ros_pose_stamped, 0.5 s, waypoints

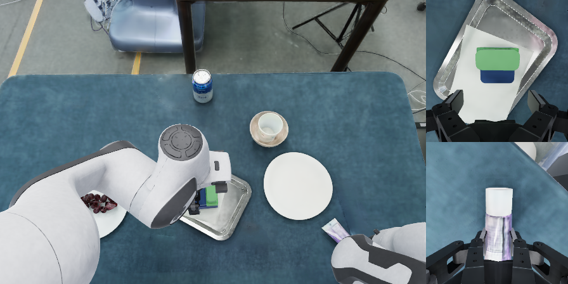R 288 -414 37, 0 0 -100, -64 77 0, 27. L 432 32 121, 0 1 -100, -99 -10 0, 85. Camera 250 -28 882, 38 2 -92, 2 -100 -1
right_pose: {position: {x: 0.2877, y: -0.4142, z: 0.0371}, orientation: {x: 0.340, y: -0.940, z: 0.000, w: 0.000}}
right_gripper: {position: 0.0269}
left_pose: {position: {x: 0.4317, y: 0.0316, z: 0.1211}, orientation: {x: -0.742, y: 0.670, z: 0.000, w: 0.004}}
left_gripper: {position: 0.0849}

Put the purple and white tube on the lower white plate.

right_pose: {position: {x: 0.3464, y: -0.3702, z: 0.0820}, orientation: {x: 0.341, y: -0.940, z: -0.001, w: 0.001}}
right_gripper: {position: 0.0000}
left_pose: {position: {x: 0.4154, y: 0.0691, z: 0.1710}, orientation: {x: -0.743, y: 0.669, z: 0.003, w: -0.002}}
left_gripper: {position: 0.0850}
